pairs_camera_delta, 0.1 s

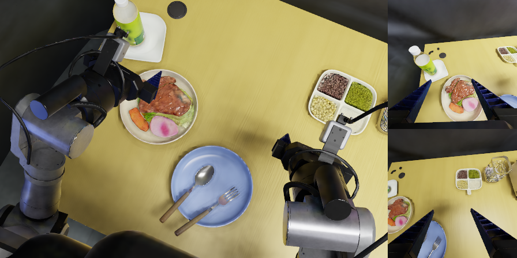R 243 33 812, 18 -45 88, 93 38 1, 92. L -121 -149 847, 43 -54 72, 85 51 -13, 103. Camera 1008, 0 -21 -98

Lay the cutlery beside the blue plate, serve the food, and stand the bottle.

R: position x=-50 y=+28 z=+16 rotation rx=-15.4 ry=-5.1 rz=+5.7 grip=-11
